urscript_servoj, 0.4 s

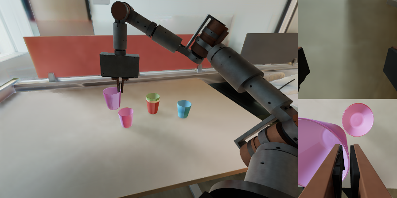R joints 23 64 12 -53 97 114 73, 643 -269 220, 4 8 -100, -48 -87 -9, 6. L joints -63 -91 92 -99 14 50 -20, 439 501 -473, 40 9 -91, 1 -100 -9, 72. Torso joints 232. Base. Head -36 29. Camera 129 -41 476, 70 -52 -49, -59 -81 0
servoj([0.3963, 1.1185, 0.2081, -0.9284, 1.7004, 1.9821, 1.2746]) # right
rq_move(233) # right
servoj([-1.0929, -1.5966, 1.6122, -1.7296, 0.2497, 0.8733, -0.3478]) # left
rq_move(0) # left
set_torso([0.232])
set_base([0.000, 0.000, 0.0000])
set_head([-0.6282, 0.5004])

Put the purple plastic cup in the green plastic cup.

servoj([0.4061, 0.9038, 0.1981, -0.9264, 1.6370, 2.0300, 1.1336]) # right
rq_move(255) # right
rq_move(2) # left
set_base([0.000, 0.000, 0.0042])
set_head([-0.6255, 0.4983])
